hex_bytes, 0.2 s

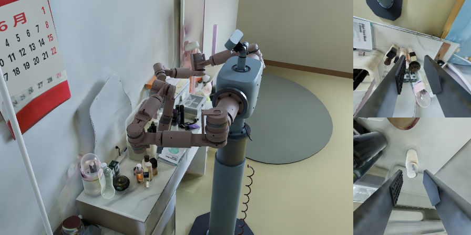R -90 1205 1877, 0 92 39, -100 0 1, 36. L -85 1081 1294, -19 97 -14, -14 -17 -98, 31. Camera 1335, 0 56 83, 100 0 0

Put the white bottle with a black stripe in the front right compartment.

8357FC88F8008008008DE800800800800800800A41
